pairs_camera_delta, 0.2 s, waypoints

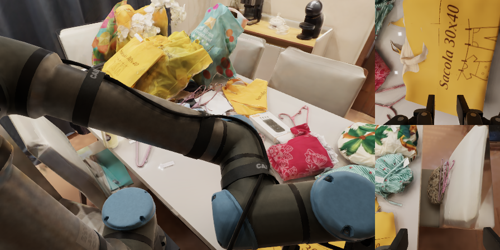R 590 158 264, 31 45 83, 72 46 -52, 88. L 237 226 543, 18 46 87, -47 82 -33, 29. Camera 707, 1 -77 -64

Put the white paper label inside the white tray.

L: position x=-4 y=-22 z=+57 rotation rx=-1.5 ry=-6.2 rz=-1.3 grip=-1
